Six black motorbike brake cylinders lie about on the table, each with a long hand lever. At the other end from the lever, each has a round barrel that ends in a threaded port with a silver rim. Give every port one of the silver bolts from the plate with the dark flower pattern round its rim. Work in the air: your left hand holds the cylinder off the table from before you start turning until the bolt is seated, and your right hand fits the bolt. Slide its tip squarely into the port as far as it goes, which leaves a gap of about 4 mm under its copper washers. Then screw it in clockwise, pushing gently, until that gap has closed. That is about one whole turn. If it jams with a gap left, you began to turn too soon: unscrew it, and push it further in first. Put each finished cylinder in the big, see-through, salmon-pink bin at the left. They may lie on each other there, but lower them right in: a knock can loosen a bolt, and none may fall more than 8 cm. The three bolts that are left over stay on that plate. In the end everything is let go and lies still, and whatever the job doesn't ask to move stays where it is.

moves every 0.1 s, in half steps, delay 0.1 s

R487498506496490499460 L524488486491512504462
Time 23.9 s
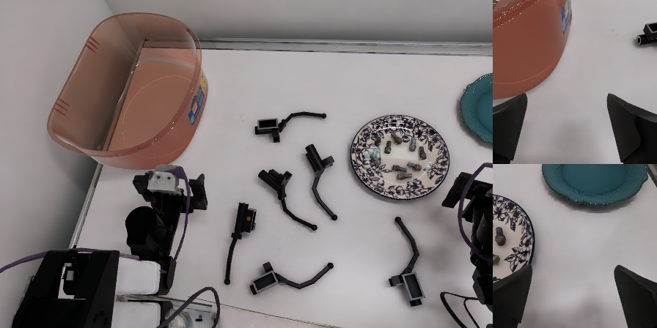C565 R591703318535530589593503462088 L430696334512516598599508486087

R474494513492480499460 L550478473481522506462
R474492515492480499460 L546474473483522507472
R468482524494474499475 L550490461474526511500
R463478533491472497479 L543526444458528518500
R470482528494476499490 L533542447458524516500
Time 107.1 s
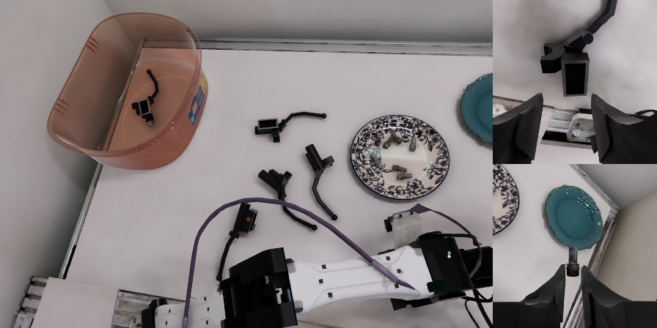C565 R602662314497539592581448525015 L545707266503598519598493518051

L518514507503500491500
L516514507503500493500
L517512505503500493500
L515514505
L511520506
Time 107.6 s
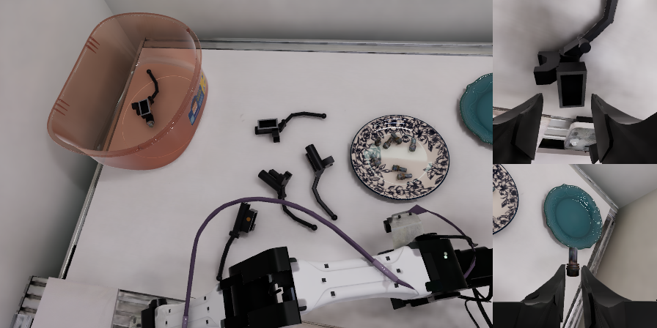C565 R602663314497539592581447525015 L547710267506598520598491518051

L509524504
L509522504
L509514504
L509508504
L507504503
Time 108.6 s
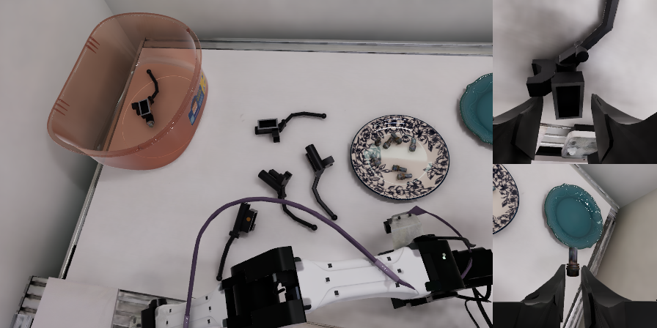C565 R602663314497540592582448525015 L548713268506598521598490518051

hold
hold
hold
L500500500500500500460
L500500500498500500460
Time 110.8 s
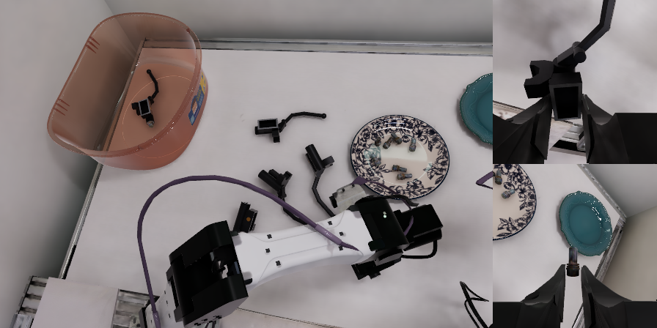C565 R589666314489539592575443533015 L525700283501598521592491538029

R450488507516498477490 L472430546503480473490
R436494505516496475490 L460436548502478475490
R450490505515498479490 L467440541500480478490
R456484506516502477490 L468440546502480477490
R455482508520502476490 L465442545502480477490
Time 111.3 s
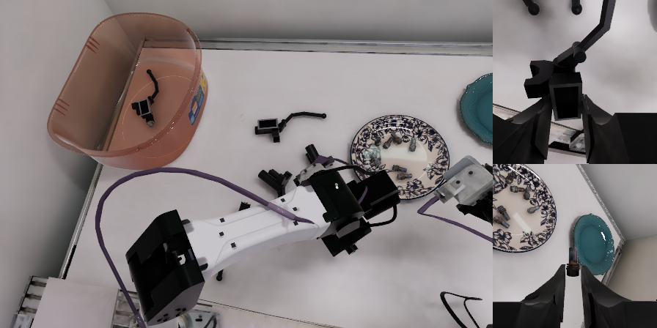C565 R575668314485536592565433537015 L516695293504597523585484550029

R441486509519498472490 L456442549502478477490
R451486509518498476490 L465444541502482477490
R457482512520502476490 L465442543504482477490
R455480512522502476490 L465442543504484477490
R439484511522498474490 L456444549502482477490
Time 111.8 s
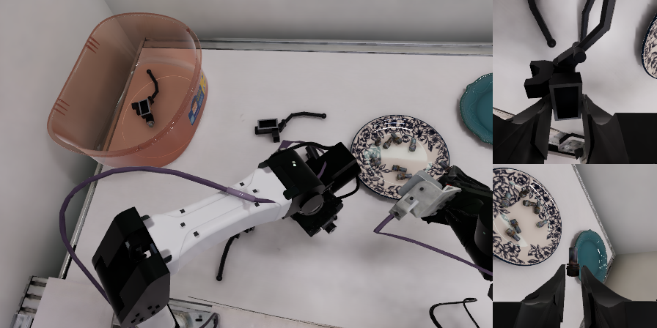C565 R561669315483534593552423537015 L505691302506597523577480561029

R447478510521498480490 L465446543502484479490
R452476513521500480490 L465446545504486479490
R449474511523500480490 L465448541504488479490
R431478511522494478490 L454448547504486479490
R443476508521496482490 L463448541505488481490
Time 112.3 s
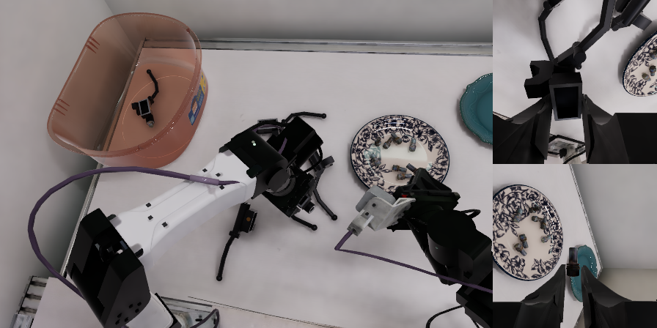C565 R548671315479531593538415537015 L496687311508597524567477571029

R443470510523496484490 L463446543507488481490
R439466511524496486490 L465446541507488481490
R421468512523492482490 L456444549506486479490
R433464512522494486490 L463446541507488481490
R430452515525494489490 L463446541507488481490
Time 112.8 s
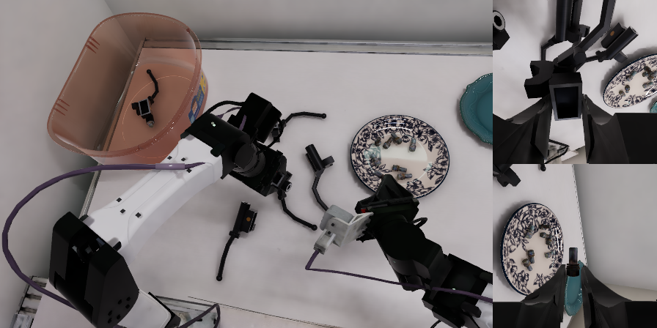C565 R533676315475531592518409536015 L483683323509596525553474580029

R424446516527494491490 L465444543507488481490
R409450516526490487490 L456438551507486481490
R423456514523492490490 L465436545509488482490
R425456512523492490490 L489438530511496484490
R419454513522492488490 L513444514512504486490
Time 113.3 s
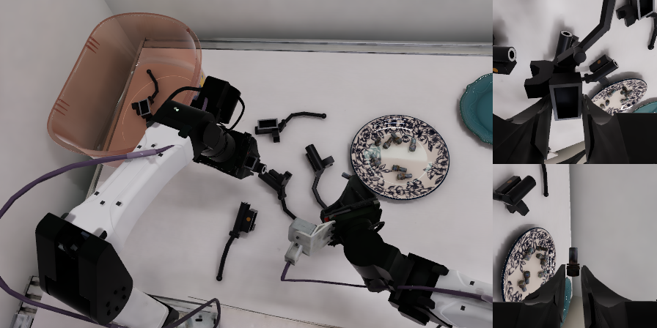C565 R520676316470527592506405530015 L472682330509596525542473587029

R402458512522488486490 L523448506512508486490
R423460510518492489490 L521448506512506488490
R425464512518492489490 L521448506512506488490
R425466514518494489490 L519448507512506488490
R420468517519492491490 L519452507512504490490
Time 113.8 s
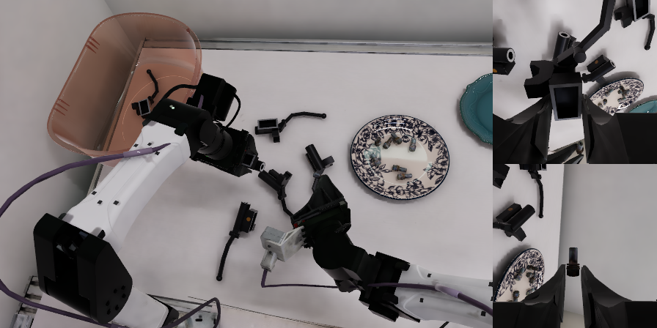C565 R505676317466525591493403524015 L473680331511596526543472586029

R424472518515494493490 L515462503509504492490
R439470521514498498490 L508480501505502495490
R445466522512500500490 L504498499
R457466518511500502490 L502508498
R464470517509500504490 L502508498
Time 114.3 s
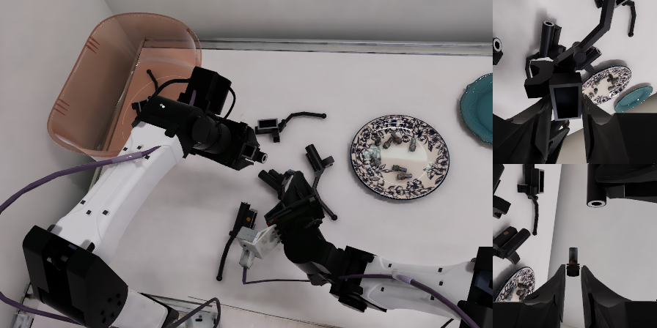C565 R495677321464524590487403520015 L475674332516594531542466584029

R468472514509500504490 L500508500
R468472516507500505490 L498508500
R468472516507500505490 L498508500
R470470516507502505490 L498508500
R471474518507502505490 L498508500
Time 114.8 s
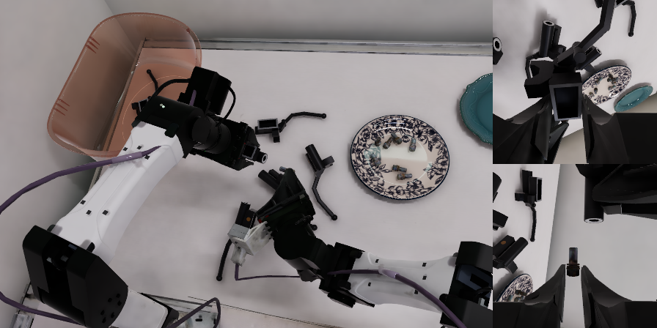C565 R491677322463523590487403519015 L475674332516594531542466584029

R473476517507502503490 L500508500
R480476514505502503490 L500508500
R486472511507502503490 L500508500
R489472508505502505490 L498508500
R491474508505502503490 L498508500
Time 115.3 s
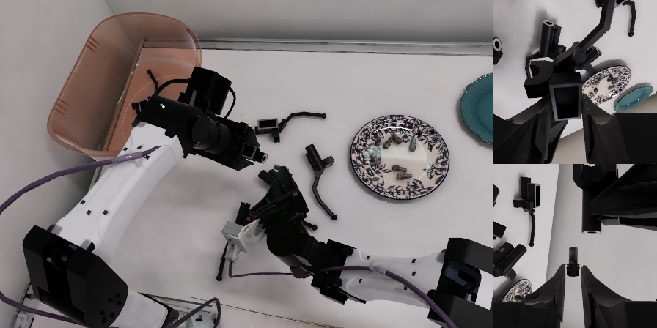C565 R489677323463522590487403519015 L475674332516594530542466584029

R491474508505502503490 L500506498
R491474508505502503490 L500506498
R491476508 L500504498
R497486505 L498504498
R502494502
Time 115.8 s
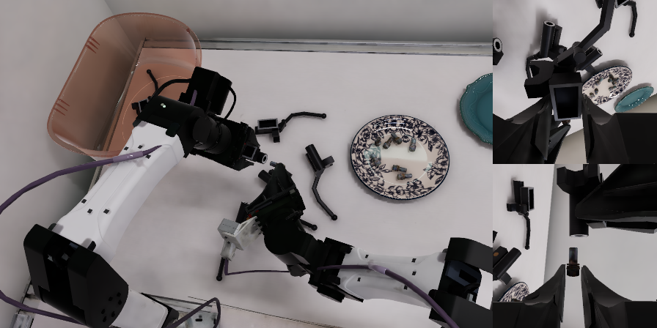C565 R487674324463520591490402517015 L475675331516594530542466584029

R504502501
R504502499
hold
hold
hold
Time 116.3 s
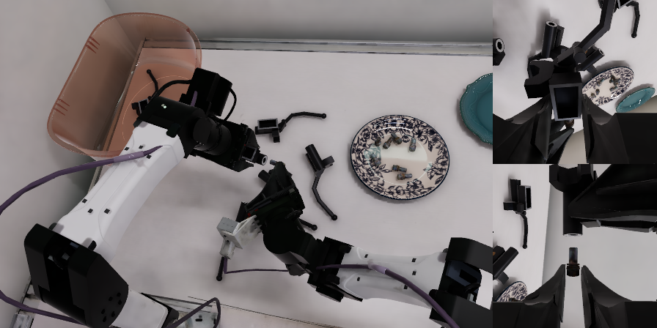C565 R488674324464520591489402517015 L474675331515594529542467584029

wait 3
R500502500 L508498499500502500490
L513498494500504500490
L517498491500506500490
R500504500 L515498493
R500504498 L511498494
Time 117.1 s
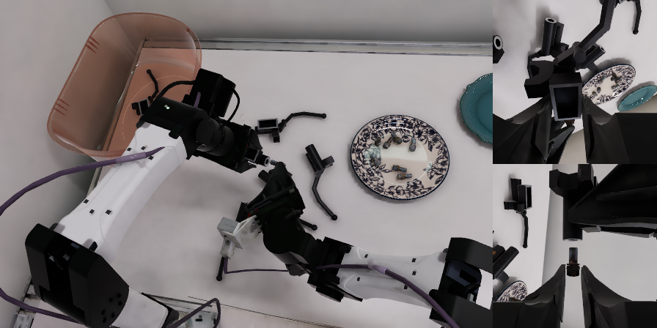C565 R488674324464520591489402517015 L476675330516594529544467583029

R500504498 L509498496500504500490
R500506498 L509498496
R498506498 L511498494500504500490
R498506498 L508498497
R498506498 L508498497
R498506498 L506498497
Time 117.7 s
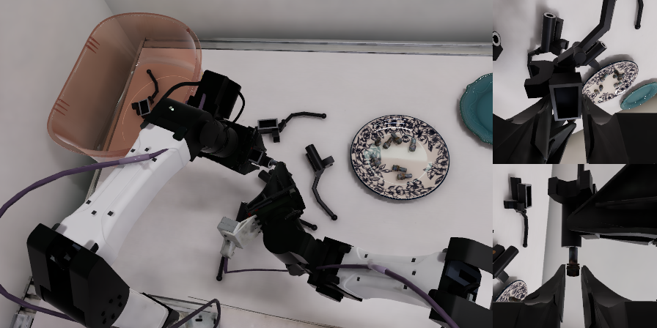C565 R488674325465520591489402517015 L478675329516594529546466582029

R498504498 L506498497
R498504498 L506498497
R497504496 L506498497
R498504498 L506498497
R498504498 L506498497
R498504498 L506498497
R498502498 L506498497
L506496497
L504496497
L504496497
L504496497
L504496497
L504496497
L504496497
L504496497
L504496497
L504496497
L504496497
L504496497
L504496497
L504496499
L502496500
R490504492 L502496500
R483508485 L502496500
R483508487 L502498500
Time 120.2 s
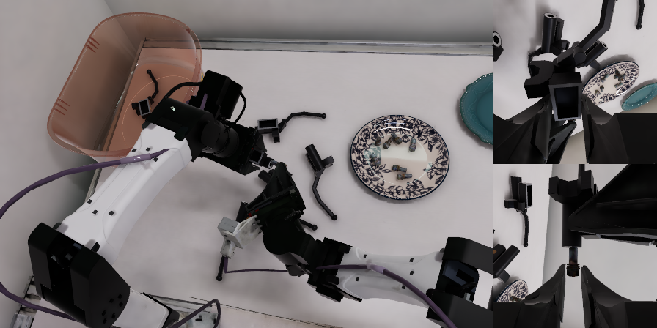C565 R488675324465520592489402517015 L478676329515595529547467582029

R484508491 L502496502
R489506504 L505494507
R494504511 L506494509
R497504517 L505494507
R500506522 L505496507
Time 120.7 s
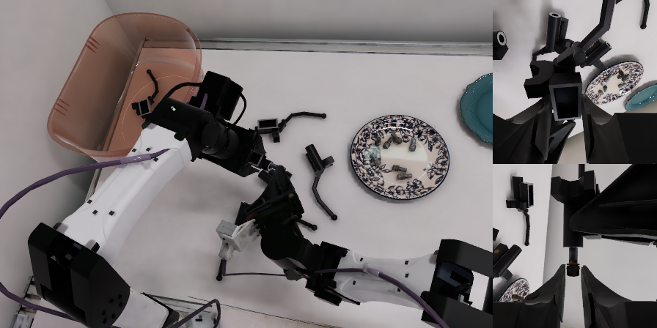C565 R488675323466519592489402516015 L477676328515595528547469582029

R500506522 L505496507
R497506519498494500490 L505496505
R494508513498492498490 L502498502
R487508506498492498490
R482506503497492496490
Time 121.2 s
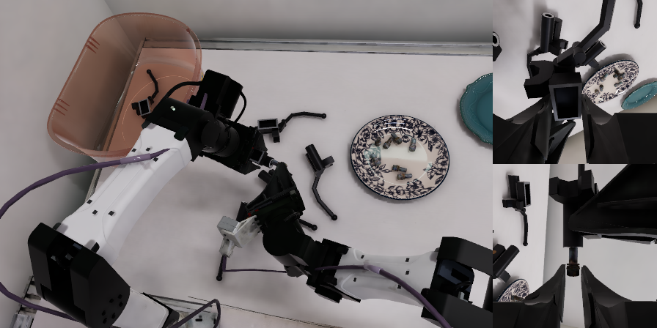C565 R488675325467518593491402516015 L478675330516594530547466582029

R478504500497492496490 L499500496
R478502502497492496490
R480502504497494496490 L499500496
R480502504497494496490
R480502504497494496490
R482502503497494496490
R482504503497494496490
R482504503497494496490
R482502503497494496490
R482502503497494496490
R484502503498494498490 L501500496
R484502503498494498490 L501500496
R484504493498494498490 L503500495
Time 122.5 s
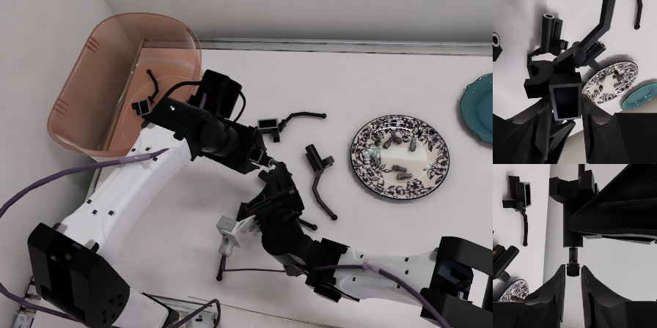C565 R488675325467518592490402516015 L478675329516594530546467582029

R483504485498494498490 L501500496
R483504485498494498490 L501500496
R483504487498494498490 L504500497
R487504498498494498490 L504498501
R491504508498494500490 L505498503
R496504513 L505498503
R499504516498494500490 L505498503
R500504520498494500490 L505498503
R497504515498492500490 L505498503
R495504515498492500490 L504498501
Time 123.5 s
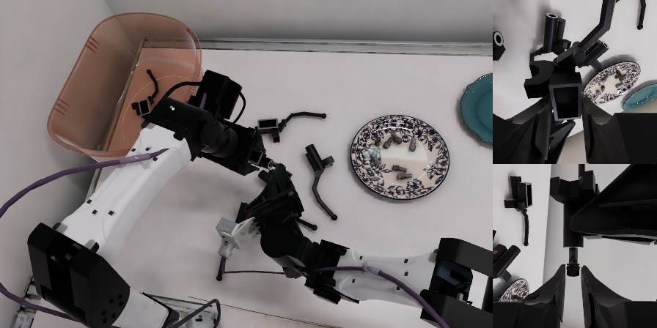C565 R488675324467519592490402516015 L477675329516594529546467582029

R489504508498492498490
R484504503498492498490
R480502500498494498490
R482502503498494498490
R485502505
R484502503498494500490
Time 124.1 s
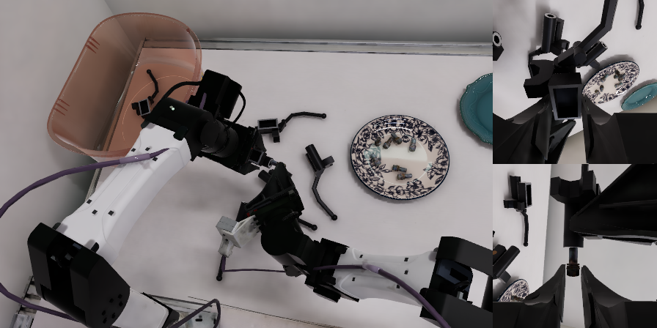C565 R488675325467519592490402516015 L478675329516594529546467582028

R484502503498494500490
R484502503498494500490
R484502503498494500490
R484502503498494500490
R484502503498494500490
R485502495498494500490
R483502487498494500490
R483502487498494498490
R482502489498494498490
R486502499500494500490
R491502508
R501502518 L490502512505496505490
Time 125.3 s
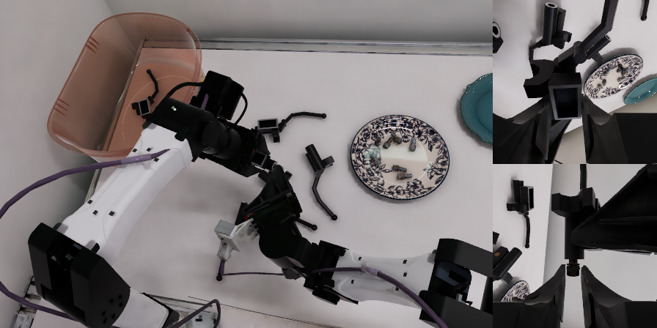C565 R486675323465519592489402516015 L480675327519595526547468582028

R504502522 L486502515505496505490
R504502524 L486502515505496505490
R504502520 L488502512505496505490
R503502516 L488502510503496506490
R497502509 L489502506503496506490
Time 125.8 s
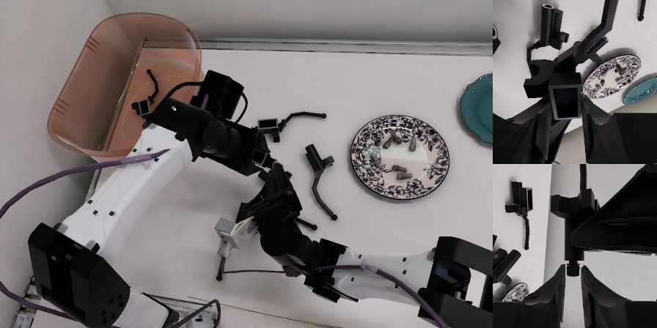C565 R486675325464519591490402516015 L479675328519594528547466582028

R495502505 L489502506
R490502502 L491502504
R495500505 L491502504
R495500505 L492502503
R499500504 L494502503
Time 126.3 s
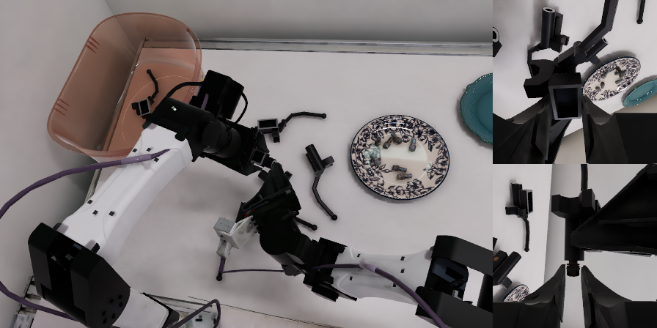C565 R486675325464519591490402516015 L479675329517594529547467582028

L494502503
hold
hold
hold
hold
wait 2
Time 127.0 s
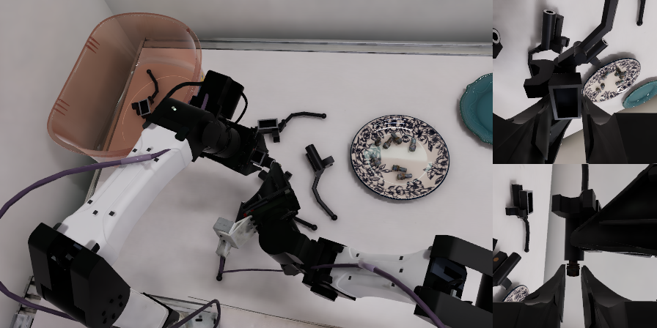C565 R485675325464519591490402516015 L479675329517594529547467582028

hold
R500498502500500498524
R500500502500500500524
R502500502503488495522
R509496503511478494500
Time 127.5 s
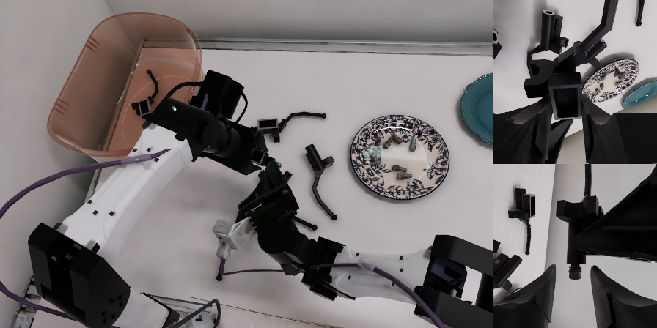C565 R484676325461520590487402517037 L479675329517594529547466582028

R513492502517468491500 L499502496
R519490503521462490500 L499502496
R517478503523460492500 L499502496
R516478501523458492500 L499502494
R516478499523458492500 L499502492
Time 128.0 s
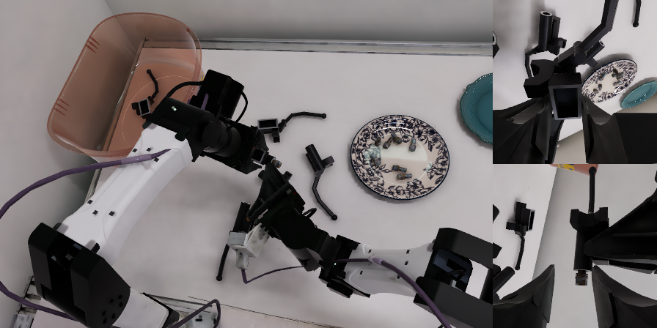C565 R483679325441518579476403505038 L479675330517594531546465582028

R516478497523458492500 L499502492
R516476497523456492500 L499502492
R515476495523456492500 L499502492
R515476495525456489500 L499502492
R515476493525456489500 L499502492
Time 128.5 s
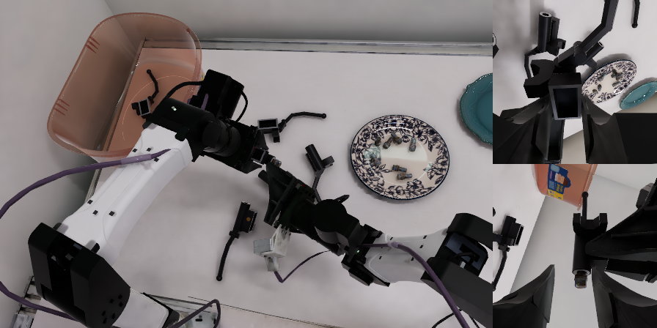C565 R484679325422516561470405488038 L479675330516594531546465582028

R513478492519470494500 L499502492
R512478490514482499500 L499502492
R512480488509492503500 L497502496
R513480492507498503500
R516478497507502503500 L497500507
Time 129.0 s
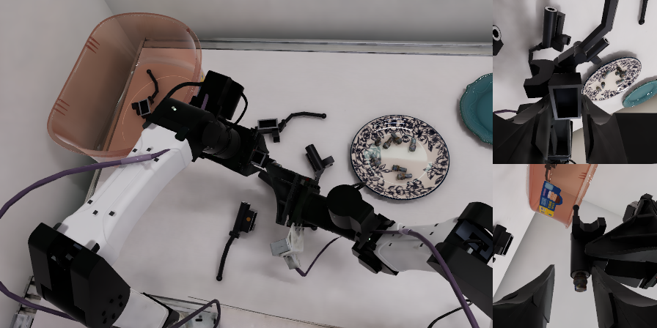C565 R484679325415516550469407478038 L479675328517595528547468582028

R518478499507504505500 L499500506
R516476501505506505500 L499500506
R513478502505506505500 L499500506
R507482505505504503500 L499500506
R503490504 L499500506
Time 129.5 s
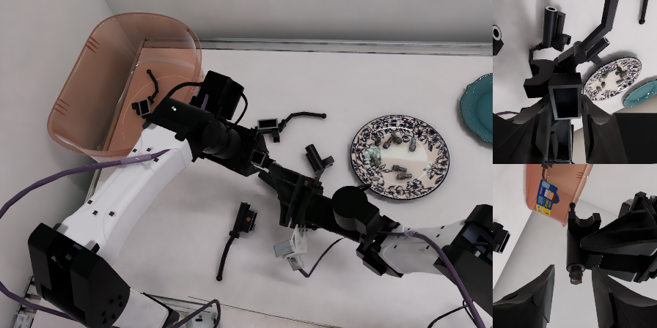C565 R485676324415514550471407476038 L479675328517595528547468582028

R503500504 L499500506
R503504504 L499500506
R503504504 L501500504
R502504502
R502504502
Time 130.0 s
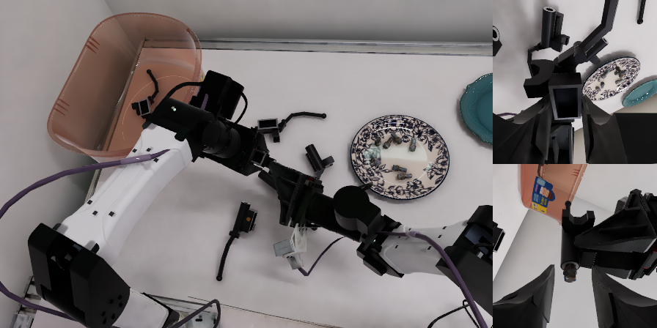C565 R485675324415513551471407475038 L479675329517594529547467582028

R500504502
R500504500
R500504500
R500504500
R500504500
R500504500
R500504500
R500504500
R500504500
R500504498
R502506500
R505508503
R505508503498500500462
R502506502498500500462
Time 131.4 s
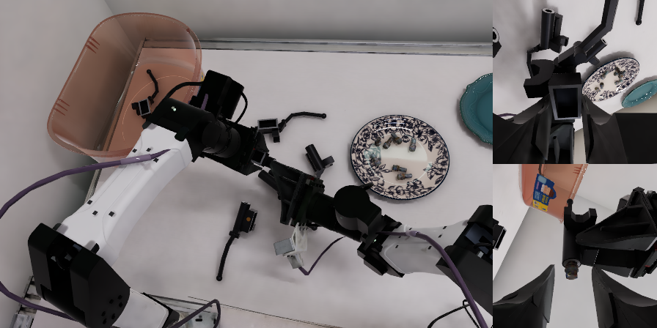C565 R487676325416513552470408476026 L479675329517594529547466582028

R497506496498498500474
R497506496498498500487
R497506496498498500487
R497506496498498500487
R494502501
R491500506
R491500506460504524490
R491498506421510547490
R491498508387514569490
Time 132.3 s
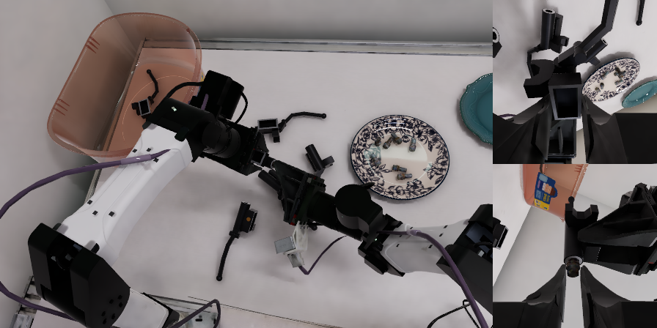C565 R487676326415513552476404485013 L479675329517594529547467582028

R491496506366518579490
R493498505355520583490
R492498503351520586490
R494500503347520589490
R496502503345520589490
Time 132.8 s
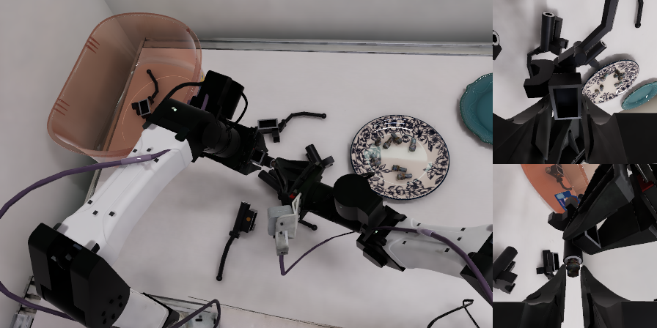C565 R487676328415512552523420556013 L478675329516594530547466582028

R496504501343520589490
R496504499341520590490 L501500496
R496506499339518590490 L503498495
R495506497339518590490 L503498495
R493508497341518590490 L503500495
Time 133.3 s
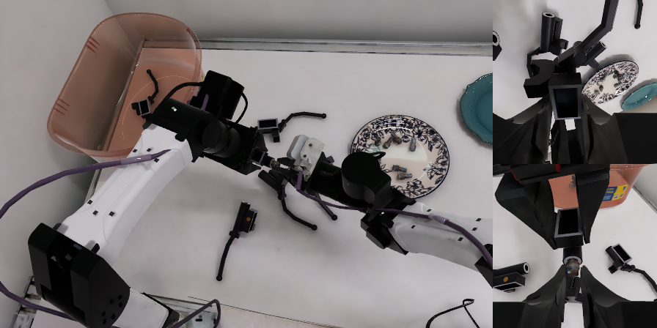C565 R488677328416512552553506584013 L479675329516594530546466582028

R491508497341518590490
R489508498343516589490
R489508498344516591490
R489506498346516591490
R489506498348516591490
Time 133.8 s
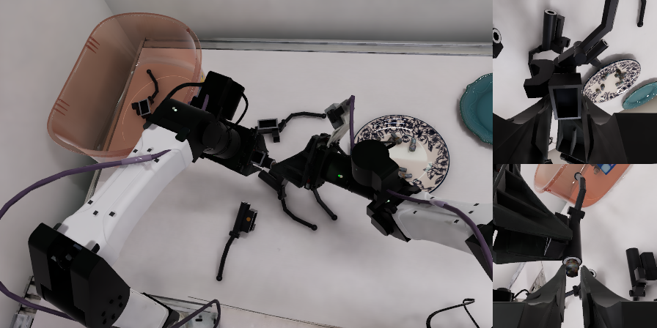C565 R488678328416513553538583541013 L478676328516594529546467582028

R489504496350516590490
R491502496350516590490 L503498504
R493500497388512567490 L503498504
R496498499429506543490 L503498504
R499496496462502523539
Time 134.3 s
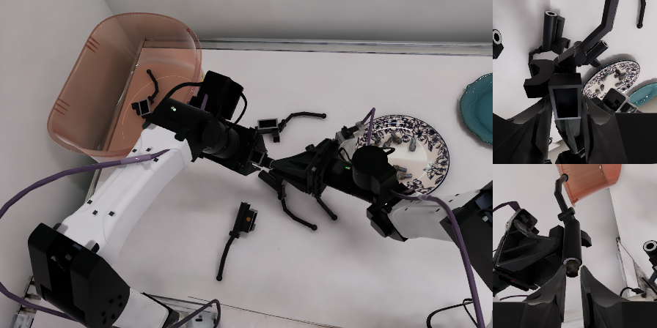C565 R487679327416514552491591460013 L478675329516594529546467582028

R503496491480500514539
R504496489491498508536
R502496489535492481500 L495500505
R497492492580484457500 L495500505
R495486493616478434500 L495500505
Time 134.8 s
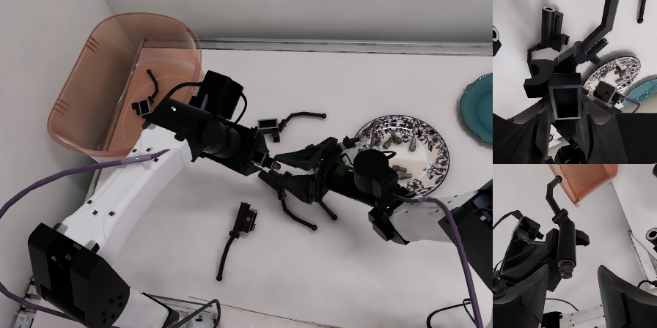C565 R487681325416516552493591460051 L479675328518594528547467582028

R493482495636476422500 L495500505
R494472499648474418500 L496500503
R492472503653474413500 L497500505
R493478505655474411500 L498500502
R491480504657474411500 L497500505
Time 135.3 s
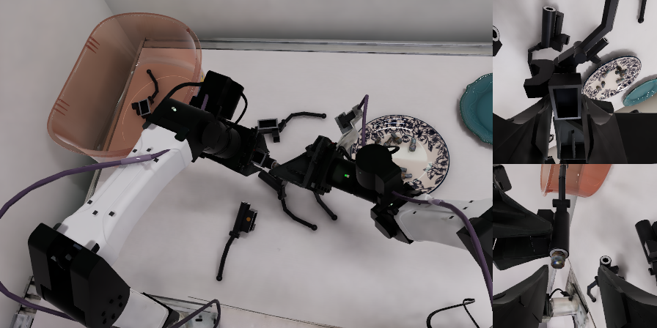C565 R489682325416516551538586535052 L479675328518594528547467582028

R487480504657474411500
R490478510657476411500
R492478512657478411500
R496474513657480411500
R498476513657480411500
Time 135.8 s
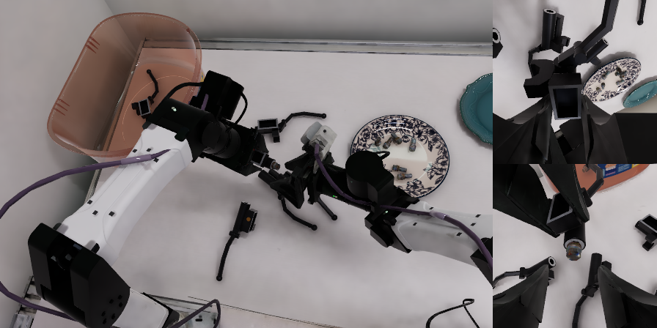C565 R488682326415516550552513585052 L479675328517594529547467582028

R502480510657480411500
R503484508655480411500
R501478508657480413500
R497474509657478415500
R495478507657478415500
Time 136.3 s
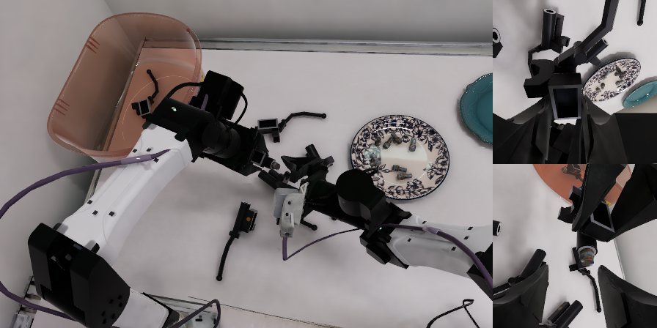C565 R488679326415516550517418554052 L479675328517594529547467582028

R495486505655478413500
R492488501655478413500
R489482498617484436500
R489478496578490461500
R491478497543496482500
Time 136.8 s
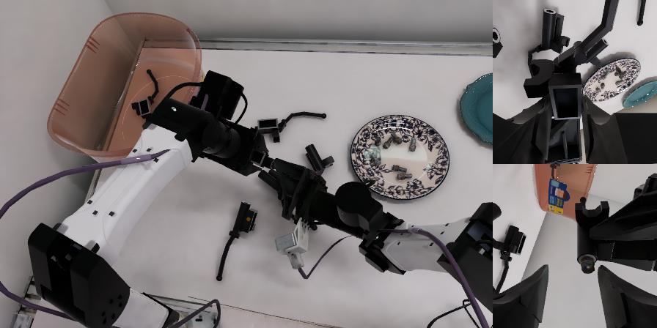C565 R488679326416516551472406483052 L479675328517594529547467582028

R493482497525498493500
R493490497513498496500
R493496497508498499500
R493500497
R495502497
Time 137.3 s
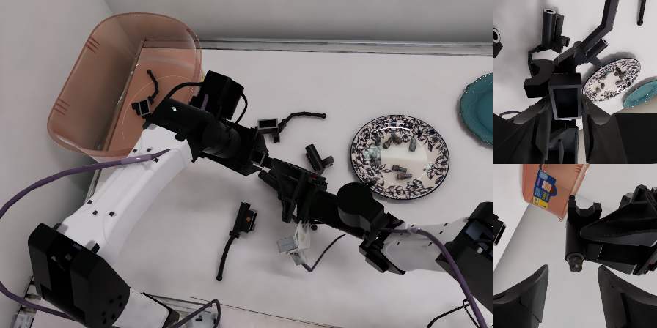C565 R487676326415513552469409473052 L479675328517594529547467582028

R495502497
hold
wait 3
R498502498
R495502497
R495502497498502500460
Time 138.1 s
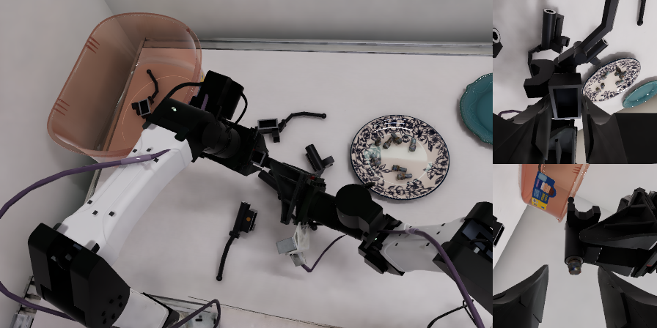C565 R487676325415513551469409472052 L479675328517594529547467582028

R496500499498502500460
R498498502498502500460
R501502504498502500485
R501502504498500500486
R501500504498500500486
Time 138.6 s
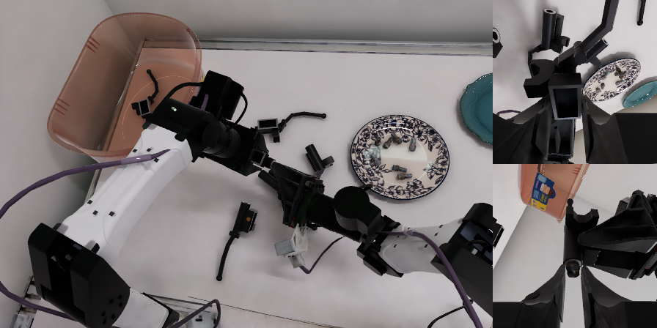C565 R486676325415513551469409472015 L479675329517594529547467582028

R497498507
R494496511
R494496513
R494496511458506524490
R494496511419512547490
R496496509384516568490
R497496507364518578490 L503500493
R501498504353520584490 L505500493
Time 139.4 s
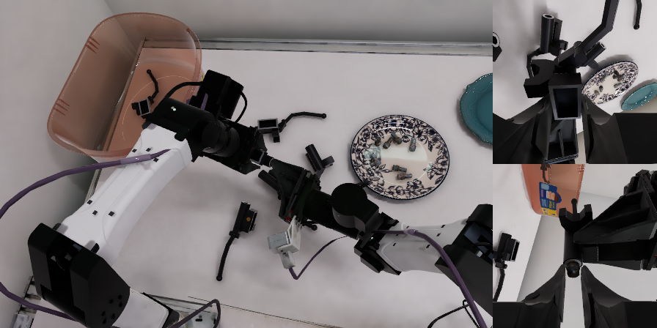C565 R485676326415512551488401502015 L478675330515594531546466582028

R501502504349520584490 L503500493
R500504502345520587490 L503500493
R500504502343518587490 L505500495
R502508500343518587490 L507500495
R503510495341518588490 L507500495
